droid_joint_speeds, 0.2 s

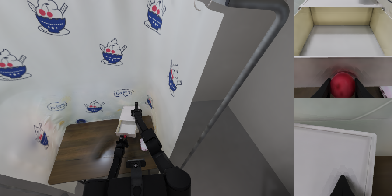R joints -55 -14 20 -38 -16 -20 43, 711 21 238, 74 15 -65, 8 -99 -13, 0. L joints 1 -7 -17 106 6 7 -34, 457 125 192, 93 -18 -33, -19 -98 1, 28. Camera -95 -44 1276, 69 -5 -72, -8 -100 -1

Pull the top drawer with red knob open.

[0.01, 0.00, 0.00, -0.01, 0.00, 0.00, 0.01, 1.00, 0.00, 0.00, 0.00, -0.01, 0.00, 0.00, 0.01, 0.80]
